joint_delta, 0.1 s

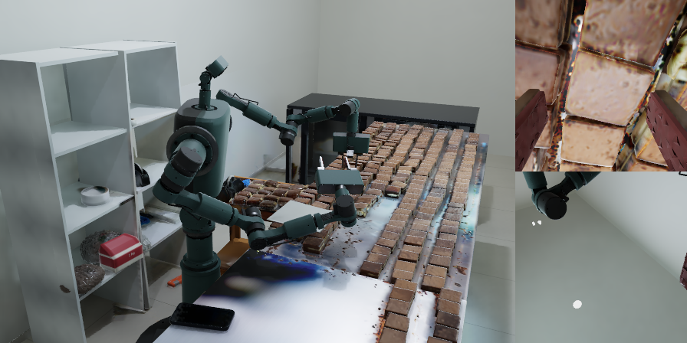R joints 150 -114 99 53 89 -82 -71, 548 0 244, -11 92 38, -99 -14 5, 81. L joints -156 -82 128 -63 -34 112 69, 659 397 92, 1 9 -100, -99 14 0, 48. Base. Camera 381 -1645 800, -6 94 -34, 100 6 0

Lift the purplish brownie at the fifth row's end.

R500500500500500500500499 L500500500500500500500499 B507501489
